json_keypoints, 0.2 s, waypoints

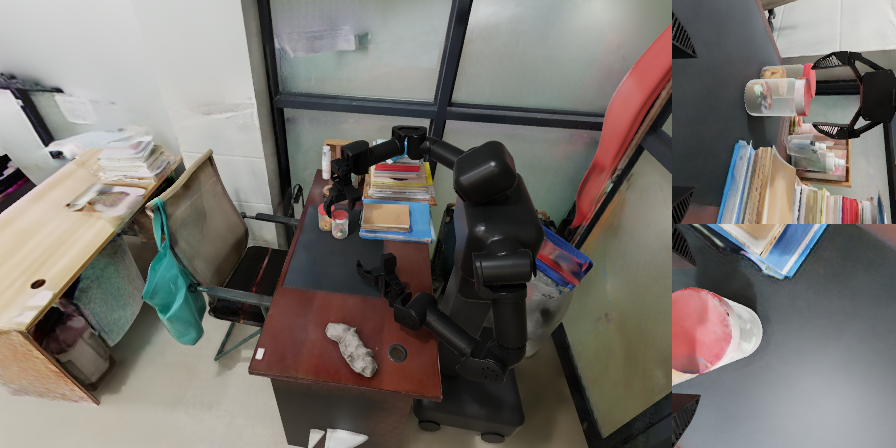R 517 -225 105, 0 0 -100, 77 64 0, 94. L 371 -49 54, 49 -85 -17, -86 -50 0, 94. Camera 330 908 1041, 14 -75 -65, -98 -18 0
{"right": {"points": [516.8, -224.8, 224.8, 472.7, -261.5, 104.9, 560.8, -188.5, 104.7]}, "left": {"points": [311.3, 53.7, 74.9, 321.2, -77.2, 54.0, 420.2, -19.8, 54.2]}}

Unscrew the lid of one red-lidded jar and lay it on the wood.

{"right": {"points": [515.8, -223.7, 216.8, 472.4, -259.5, 96.4, 560.5, -186.6, 97.2]}, "left": {"points": [309.7, 52.8, 74.7, 321.8, -77.9, 54.0, 419.7, -18.8, 54.0]}}
